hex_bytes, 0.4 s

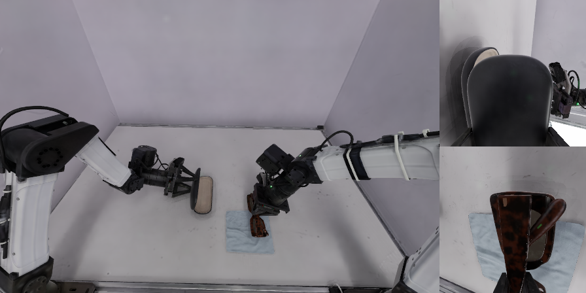R 124 534 312, -38 93 1, 92 38 -6, 12. L -89 536 420, 96 28 3, 28 -96 3, 58. Camera 594, 1 65 76, 100 -2 0

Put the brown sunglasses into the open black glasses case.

AF44AF9BD8B47CF7C1EAC80080080080080080069B
